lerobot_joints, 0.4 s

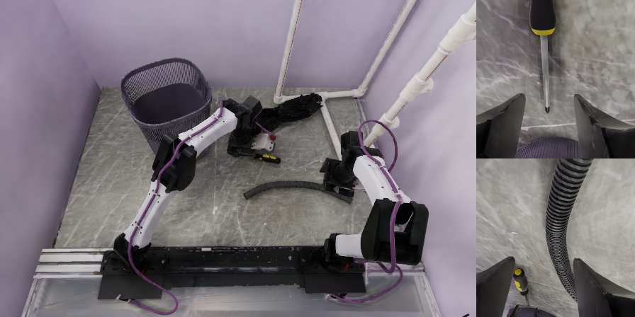R joints -7 76 48 -51 2 97, 254 -304 73, 19 -5 -98, -95 24 -20, 60. L joints -40 141 128 -66 9 65, 396 -18 42, 5 -24 -97, -96 25 -11, 50. Camera -183 19 943, 51 -3 -86, -1 -100 3
{"right_j1.pos": -6.7, "right_j2.pos": 76.0, "right_j3.pos": 47.8, "right_j4.pos": -50.8, "right_j5.pos": 1.6, "right_j6.pos": 97.1, "right_grip.pos": 67, "left_j1.pos": -39.5, "left_j2.pos": 141.1, "left_j3.pos": 128.2, "left_j4.pos": -66.3, "left_j5.pos": 9.0, "left_j6.pos": 64.7, "left_grip.pos": 56}

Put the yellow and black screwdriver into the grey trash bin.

{"right_j1.pos": -6.7, "right_j2.pos": 76.0, "right_j3.pos": 47.8, "right_j4.pos": -50.8, "right_j5.pos": 1.6, "right_j6.pos": 97.1, "right_grip.pos": 66, "left_j1.pos": -39.1, "left_j2.pos": 140.8, "left_j3.pos": 124.9, "left_j4.pos": -61.7, "left_j5.pos": 8.7, "left_j6.pos": 64.7, "left_grip.pos": 55}
